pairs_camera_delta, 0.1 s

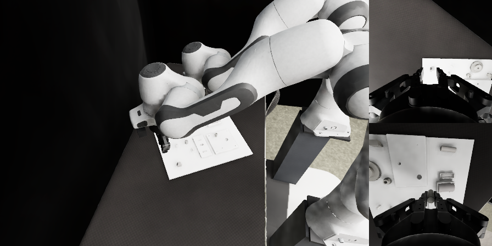R 73 -52 1090, 14 66 74, 94 -33 11, 15. L -78 79 866, 1 66 75, -34 -70 63, 32. Camera 890, 0 -66 -75

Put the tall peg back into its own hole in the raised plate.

R: position x=-27 y=+2 z=+19 rotation rx=+0.5 ry=+1.9 rz=-2.2 grip=-15 | L: position x=+0 y=+0 z=+0 rotation rx=-0.1 ry=+0.0 rz=+0.0 grip=-1
